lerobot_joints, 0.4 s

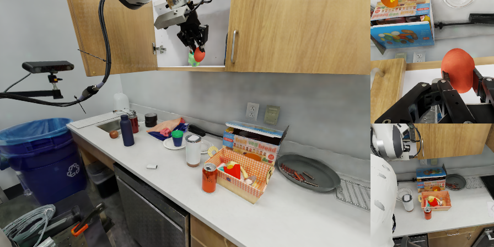R joints 13 -3 -5 -103 -5 136 9, 680 90 573, 57 3 -82, -4 100 0, 31. Camera 166 -342 531, 65 66 -38, 71 -71 -2
{"j1.pos": 13.1, "j2.pos": -2.8, "j3.pos": -4.6, "j4.pos": -103.3, "j5.pos": -5.1, "j6.pos": 135.6, "j7.pos": 8.7, "grip.pos": 35}

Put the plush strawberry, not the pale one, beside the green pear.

{"j1.pos": 12.7, "j2.pos": 12.5, "j3.pos": -4.2, "j4.pos": -88.0, "j5.pos": -2.2, "j6.pos": 143.7, "j7.pos": 5.0, "grip.pos": 0}
